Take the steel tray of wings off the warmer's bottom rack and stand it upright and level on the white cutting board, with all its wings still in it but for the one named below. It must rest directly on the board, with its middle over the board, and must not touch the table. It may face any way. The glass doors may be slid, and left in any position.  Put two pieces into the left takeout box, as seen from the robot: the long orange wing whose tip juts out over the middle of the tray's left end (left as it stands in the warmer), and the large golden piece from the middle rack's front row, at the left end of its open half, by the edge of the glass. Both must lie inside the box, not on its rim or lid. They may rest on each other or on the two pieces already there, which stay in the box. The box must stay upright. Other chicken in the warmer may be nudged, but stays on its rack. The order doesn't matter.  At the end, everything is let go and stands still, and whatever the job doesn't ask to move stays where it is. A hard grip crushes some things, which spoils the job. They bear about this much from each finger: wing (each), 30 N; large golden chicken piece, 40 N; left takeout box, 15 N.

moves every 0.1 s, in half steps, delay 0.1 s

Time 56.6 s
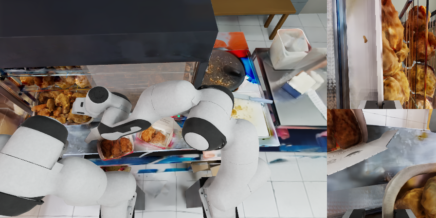C563 R417720354465592515407465496025e535628311 L377720341503501600500400501004e425611273

R477514506499498504474
R485518505500500502488 L496498497
R487518504500500502490 L496498497
R487518504500500502490 L496498497
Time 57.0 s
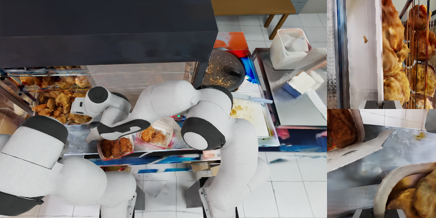C563 R416720354463592515407463495011e535629311 L377720342504501600500400501004e425611273

R487518504498500502490 L496498497
R487518504 L496498497
R487518506 L496498497
R487518504 L496498497
R487518504 L496498497
R487518504 L496498497
R487518504 L496498497
R487518504 L496498497
R487518504 L496498497
R487518504498500502518 L496498497
R487518504498500502518 L496498497
R487518504498500502517 L496498497
R485510503 L496498497
R487500504
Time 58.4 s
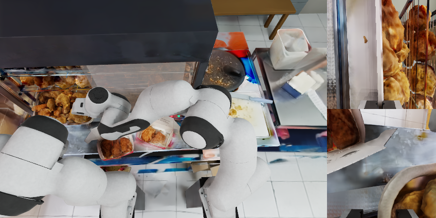C563 R415722354464592514407464496029e534630312 L377720342504501600500400501004e425611273

R489494502
R500482500
R509474496
R515472497
